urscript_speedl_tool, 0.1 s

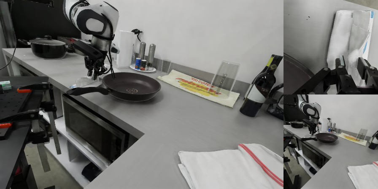R -224 266 699, -27 96 11, -87 -29 41, 27. Camera 323, 6 43 90, 99 -14 0

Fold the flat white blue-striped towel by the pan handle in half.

speedl(in_tool([-0.007, 0.037, -0.134, 0.19, -0.02, -0.01]), a=5)
rq_move(172)
